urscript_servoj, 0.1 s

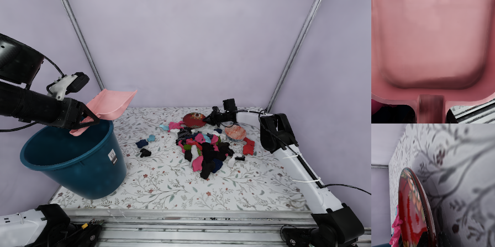R joints 16 165 136 -12 -43 49, 610 -100 16, 35 81 -46, 1 -50 -87, 7. L joints -31 61 88 -78 -2 -15, 203 283 342, 58 -29 -76, -31 -94 13, 25. Camera -92 8 579, 77 2 -64, 2 -100 -1
servoj([0.2794, 2.8735, 2.3783, -0.2034, -0.7582, 0.8618]) # right
rq_move(236) # right
servoj([-0.5441, 1.0626, 1.5362, -1.3551, -0.0384, -0.2702]) # left
rq_move(187) # left

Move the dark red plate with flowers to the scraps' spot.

servoj([0.2414, 2.8017, 2.3258, -0.2399, -0.7769, 0.8265]) # right
rq_move(255) # right
servoj([-0.6627, 1.2089, 1.6071, -1.3927, -0.0886, -0.1750]) # left
rq_move(255) # left
